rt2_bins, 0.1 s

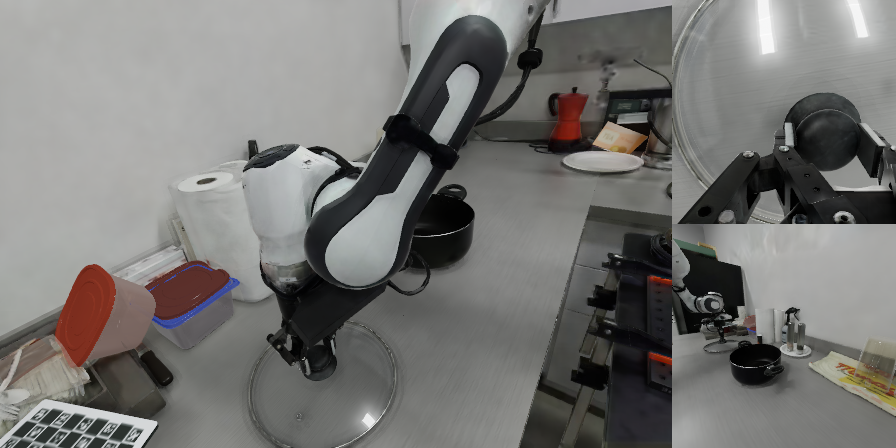R 556 359 52, 0 -1 -100, 18 98 -1, 47. Camera 255 597 481, 60 -66 -45, -77 -62 -13

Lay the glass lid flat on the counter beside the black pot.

0 128 128 128 128 128 128 233
